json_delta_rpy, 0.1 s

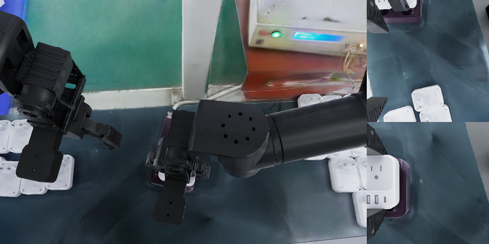R 290 11 51, 0 0 -100, 24 97 0, 82. L 341 197 151, 0 -1 -100, 24 97 -1, 102. Camera 168 3 757, 32 -1 -95, -3 -100 0

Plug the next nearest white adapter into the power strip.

{"right": {"position": {"x": 0.0, "y": 0.0, "z": -1.4}, "grip": 0.38}}
